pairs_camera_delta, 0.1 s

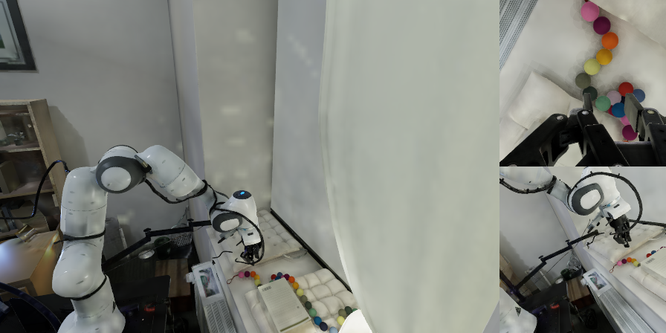R 20 410 1022, 15 88 44, 55 -45 70, 36. Camera 896, 0 -94 -34

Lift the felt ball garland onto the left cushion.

position x=+1 y=+19 z=+35 rotation rx=-5.4 ry=-5.9 rz=+4.9 grip=+1
